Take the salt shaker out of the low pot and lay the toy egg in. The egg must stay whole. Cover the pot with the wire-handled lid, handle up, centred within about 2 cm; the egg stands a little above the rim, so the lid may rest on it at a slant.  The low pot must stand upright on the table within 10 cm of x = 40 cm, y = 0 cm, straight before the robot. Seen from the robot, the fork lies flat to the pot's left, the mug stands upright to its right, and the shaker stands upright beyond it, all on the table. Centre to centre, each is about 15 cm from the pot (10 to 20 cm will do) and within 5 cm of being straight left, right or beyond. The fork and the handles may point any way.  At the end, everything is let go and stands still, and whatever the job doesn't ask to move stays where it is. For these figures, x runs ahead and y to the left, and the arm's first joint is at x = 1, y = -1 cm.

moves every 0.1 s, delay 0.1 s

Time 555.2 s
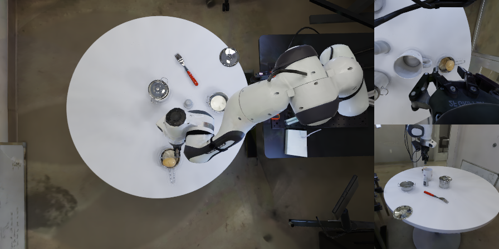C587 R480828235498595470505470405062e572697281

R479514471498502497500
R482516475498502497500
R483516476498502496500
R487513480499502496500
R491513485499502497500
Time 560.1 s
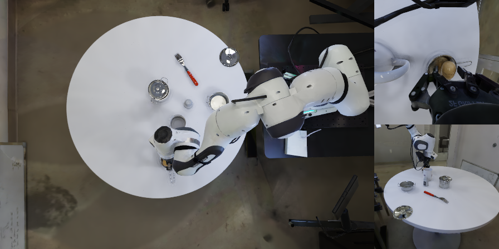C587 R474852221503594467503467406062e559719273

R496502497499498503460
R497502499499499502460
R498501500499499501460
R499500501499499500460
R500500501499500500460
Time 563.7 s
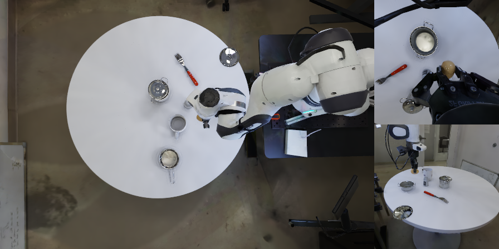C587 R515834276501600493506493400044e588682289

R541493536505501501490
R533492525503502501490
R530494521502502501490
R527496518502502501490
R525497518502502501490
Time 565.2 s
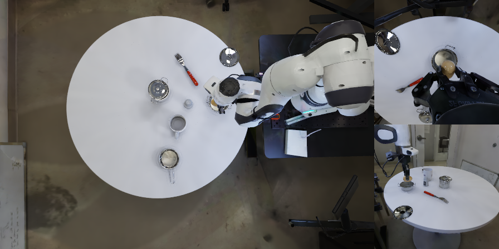C587 R530839292499600501507501400044e591680292

R506500504
R505498503
R505498503
R505498503
R505498502
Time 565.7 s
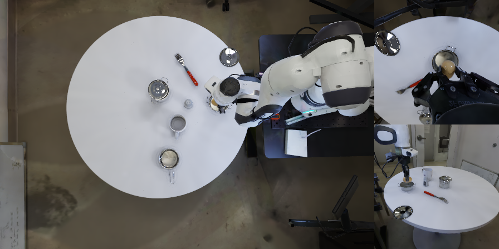C587 R531840292499600500506500400044e590681292

R504497501
R503497500
R502496499
R501496499
R500496499
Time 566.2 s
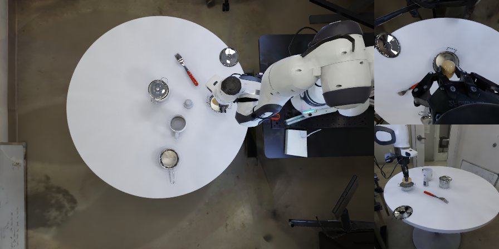C587 R532840293499600500505500400044e591680292

R500497499
hold
hold
hold
hold
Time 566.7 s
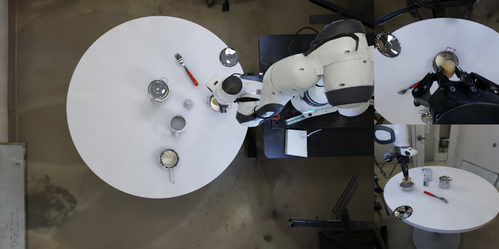C587 R532839293499600500505500400044e591680292

R501511500
R501518500
R501520501
R499525502
R498526502
R496525502
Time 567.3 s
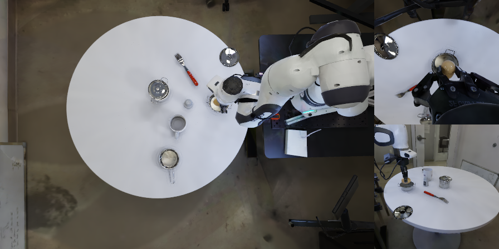C587 R533843292499600499505499400044e589681292

R494523502
R493520502
R491519501
R491519501
R491519500
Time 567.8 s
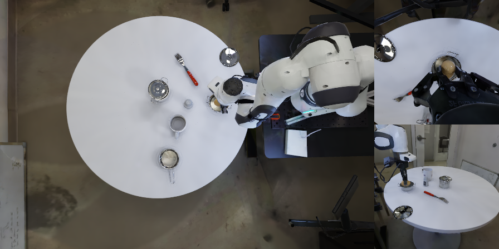C587 R534847293499600499505499400044e584684292

R492518500
R492516501
R492513501
R492511501
R492510500
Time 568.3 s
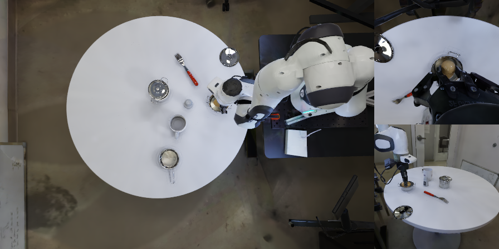C587 R534849293499600499505499400044e581686292

R493510500
R494509500
R496507500
R498504500
hold
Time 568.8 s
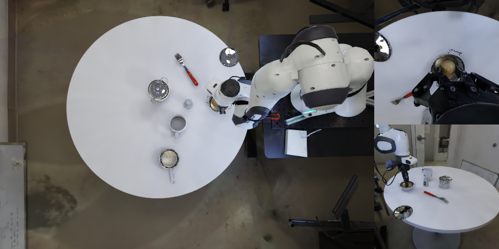C587 R532852293499600500505500400044e579688292

hold
hold
hold
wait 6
R501498500500500500514
R501498500500500500509
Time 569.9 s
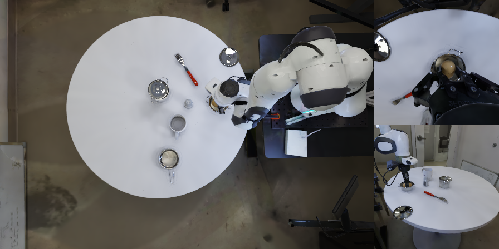C587 R532852293499600500505500400044e579688292

R501498500500500500509
R501498500
R501486501
R501474501
R505466511500504499500
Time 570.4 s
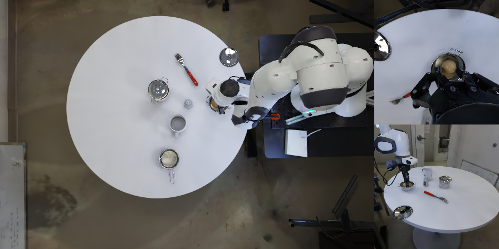C587 R531851293498600500505500400053e581687292

R509461518500508499500
R513467529500513499484
R516475536500517498484
R518486540500520498488
R518493542500521498500
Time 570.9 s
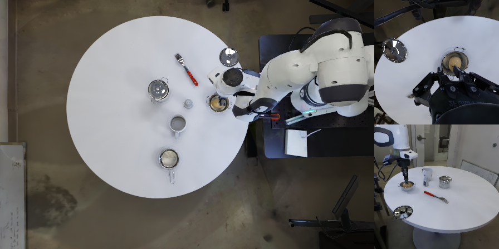C587 R533840304498600500491500400037e590681295

R517497542500521498500
R515499543499522498500
R513499544499522499500
R512499544499523499500
R512500544499522499500
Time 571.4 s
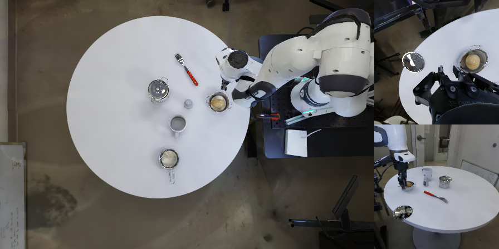C587 R538840321499600501466501406037e591680300

R512500543499522499500
R511501543499522499500
R510501543499522499500
R506501531499517499500
R503502529499516499500
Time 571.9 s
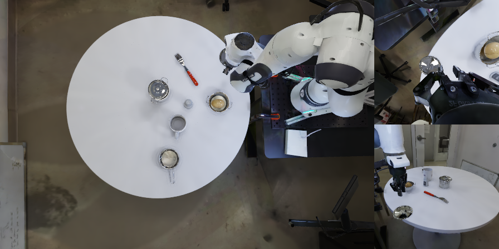C587 R543840337499600501445500417037e592680305

R501503526499515499500
R501504526499514498500
R500504523499511498500
R499506521500510498500
R499508519500509498500
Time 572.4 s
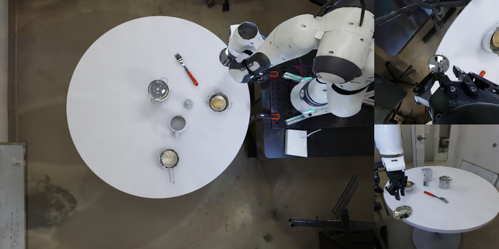C587 R544839344498600501434499424037e592680308

R499510517500508498500
R499510516500508498500
R498510515500507498500
R498510514499507498500
R497510514499506498500
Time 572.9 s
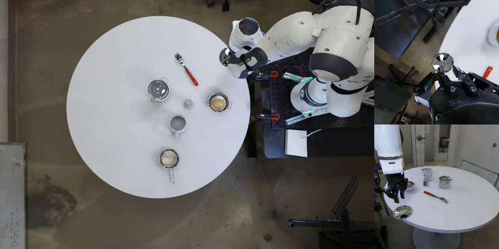C587 R545840348498600501429500429037e590681309

R497509511499505498500
R496508509500504498500
R496507506500503499500
R496506504
R496506504
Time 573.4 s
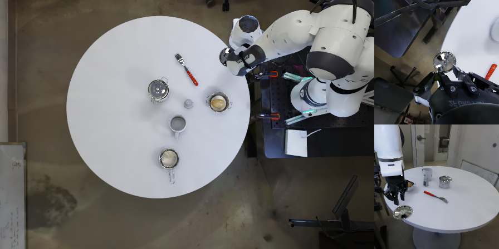C587 R546841350499600501427500432037e589682310

R496506505
R496506505
R497505504
R498503502
hold
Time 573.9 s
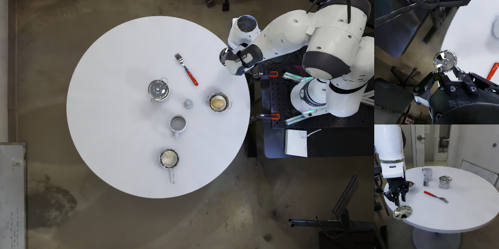C587 R545843352499600501426501433037e587683310

hold
R500498498
R501498498
R501498498
R501498499
R501498499
R501498499
R501498499
R501498499
R501509498499498500500
R501519497499496500500
R501526499500496500500
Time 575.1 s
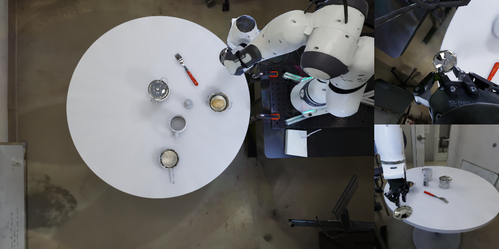C587 R544844350499600500426499433037e586684312

R501532504501496500500
R500531508502496499500
R499529509503497499500
R499524509503497499500
R498519508503498500500
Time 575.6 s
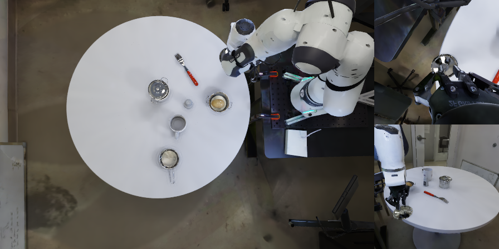C587 R545851349500600498427499431037e581688315

R498514507502498500500
R499510508502498500500
R499508508502498501500
R499507507502498501500
R500507507502498500464
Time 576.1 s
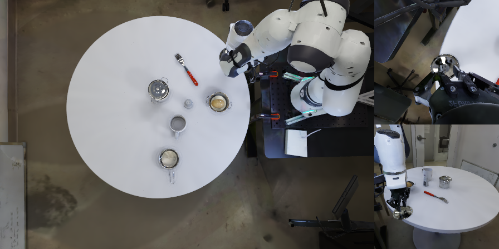C587 R545853349500600499427499431037e579690317

R500507506502498500464
R500506504502498500467
R500503502501499500478
R500501500501500500487
hold
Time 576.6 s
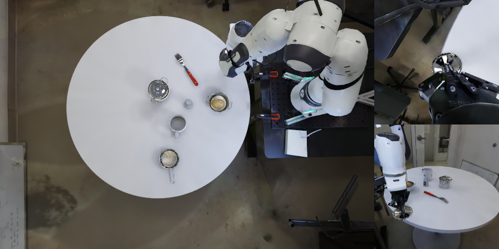C587 R545855351500600501429500430002e578691317

hold
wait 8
R500488497
R500476496
R498467486
R497461473
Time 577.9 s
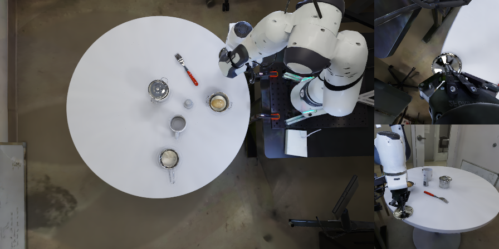C587 R543852352500600503429502430002e579690314

R497463460497500500498
R498467453497500499498
R500474451497500499498
R501479451497501499498
R501483452497501499498
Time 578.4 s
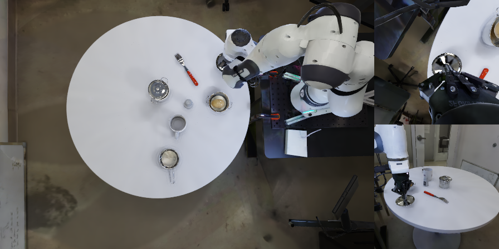C587 R539843337499600503429501430002e585683303

R500485453497501499498
R499487454497501499498
R499488454497501498499
R499489454497501498499
R498489455
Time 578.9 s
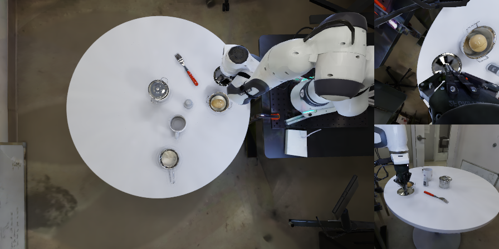C587 R536840320498600502429501430002e590681296

R498490455
R498490455
R498493457
R499494461
R500496470
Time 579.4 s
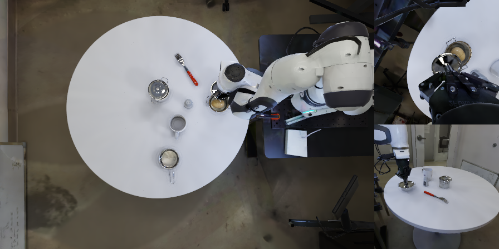C587 R533839303498600502429500430002e592680290

R499499476
R499501481
R498502483
R497504486
R498505488
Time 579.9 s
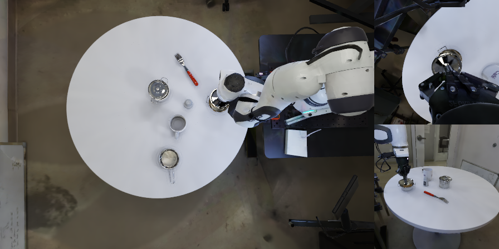C587 R532839295498600501429499429002e592680287

R498508492
R499510495
R498512497
R498513499
R497510501
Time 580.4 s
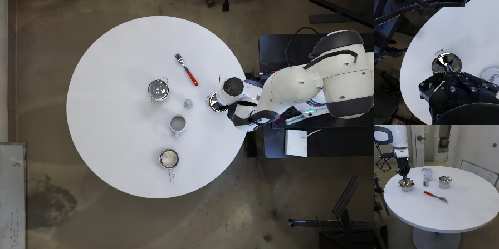C587 R532841292499600500428500430002e591681286

R496507503
R496505504
R496503504
R497502504
R497502504
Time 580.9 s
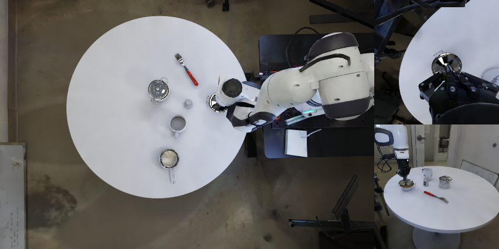C587 R532843292500600501428500431002e589682285

R498502502
R500501501
hold
hold
hold
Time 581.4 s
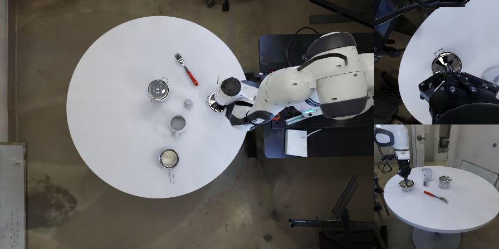C587 R531843293500600501428500430002e588683285

hold
R501499499500500500528
R501499499500500500528
R501499499500500500524
R501499499500500500515
R497488498500499500505
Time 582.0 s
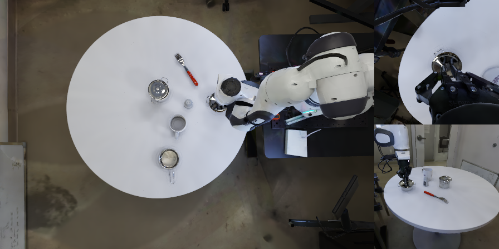C587 R531843293500600501428500430030e589682285

R493477496
R482470492500496500500
R473466486499495500500
R467469483499495500507
R463473483500495500507
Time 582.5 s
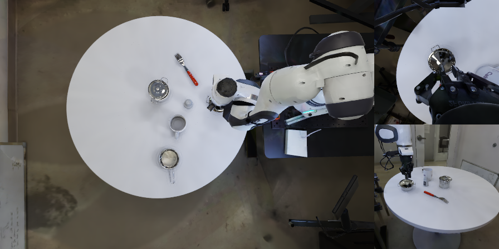C587 R524836290499600500433500425031e592681285

R461479484500494499505
R460483485501494499500
R458486486501493499500
R457490487502492499500
R456494487503491499500
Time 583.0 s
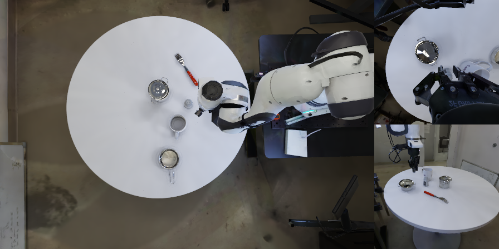C587 R510827283498600498440497420036e592681284

R456497488503491499500
R467500493503493498500
R470501495503494498500
R472502497503494498500
R473501497502494499500
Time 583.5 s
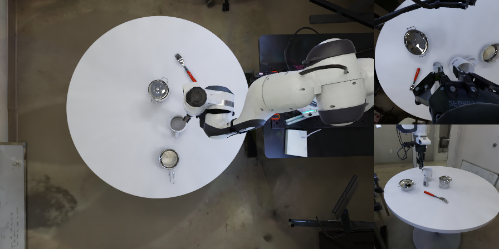C587 R497825278499600499446498416036e587684281

R478501498502495499500
R481502499502496499500
R484503499502496499500
R485504499502497499500
R487505500502497498500
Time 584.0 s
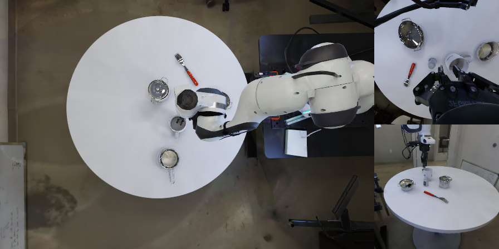C587 R491824276498600499450498413036e584687280

R488505500502497498500
R488504500502497499500
R488504500502497499500
R490504501502498499500
R493504502
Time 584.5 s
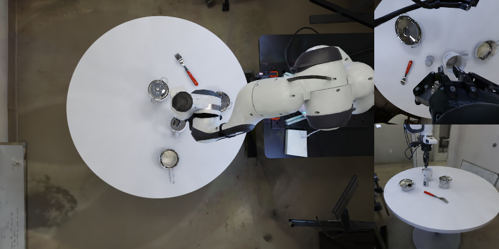C587 R487825274499600499453499412036e582689279

R496504503
R497503503
R498503503
R498502503
R499502502
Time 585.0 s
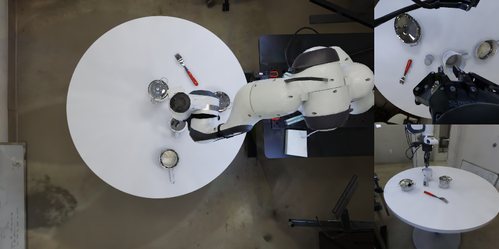C587 R486825275499600500454500411036e581690278

hold
hold
hold
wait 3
R501509500
R501519499
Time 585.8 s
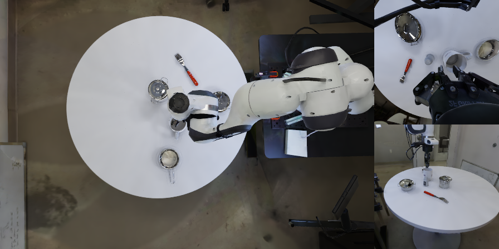C587 R486826275500600501454501411036e579691278

R501526499
R499531499
R496529499
R494526499
R493520499498501503500
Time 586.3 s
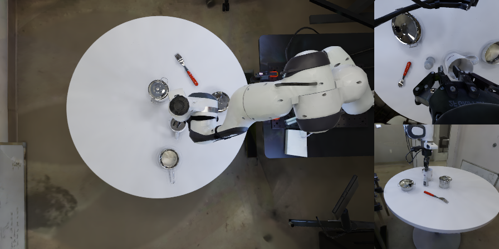C587 R488835275502600502454503411036e576694277

R493516499498500503500
R494511499498500503500
R494508499498499503500
R494505499498499503500
R495503499498499503500
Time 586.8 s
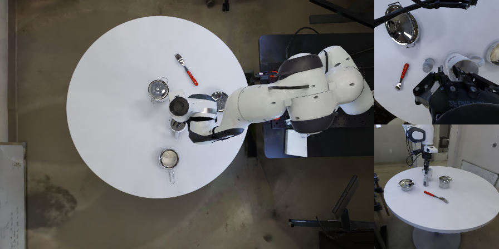C587 R488839275502600502453503412036e574697276

R495502499498499502500
R495502499498499502500
R496502499499499502464
R498502500500499502464
R499502500500499501468
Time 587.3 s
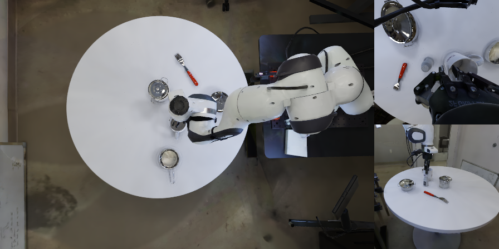C587 R486840275500600501453501411023e573697276

R501501500500500500478
R501500499500500500488
R501499499500500500495
R501499499500500500495
R501499499500500500495
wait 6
R501487500
R501475500
R503461502
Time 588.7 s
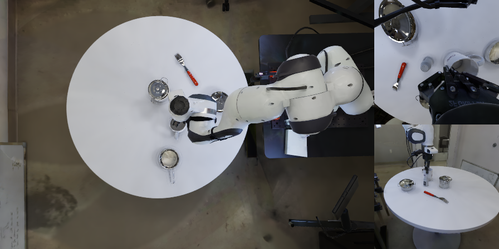C587 R486840275499600501454500411006e574696276

R505449505
R511442511
R517441516
R525446523
R530452528501502498495
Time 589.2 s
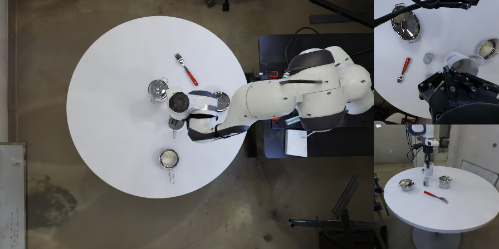C587 R485825277498600500456499410006e581690279

R535460532501502498495
R538466535501502498495
R541474537
R542479539
R540483537
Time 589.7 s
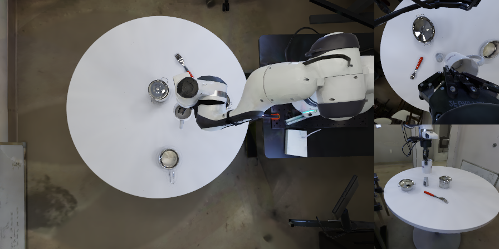C587 R495816289499600501454501411006e590682286

R539486538
R537487539
R534488539
R534489540
R534489540
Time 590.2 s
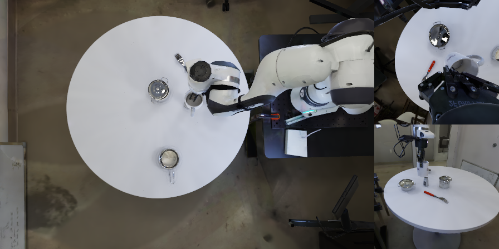C587 R507815303502600502453502412006e597677293

R533489539
R533489539
R533489539
R532489537499499503495
R532492537498499503495
